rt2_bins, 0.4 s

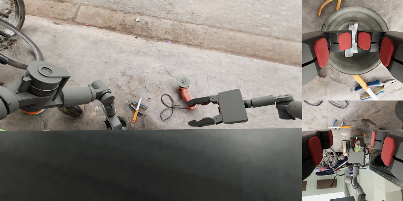R 427 -248 253, 1 85 -53, -100 2 1, 106. L 374 257 66, -8 15 -99, 88 48 0, 2. Base. Camera 139 1 1097, 41 -1 -91, -1 -100 0

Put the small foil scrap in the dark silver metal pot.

0 128 128 128 128 128 128 0 128 125 124 127 128 128 255 128 128 128
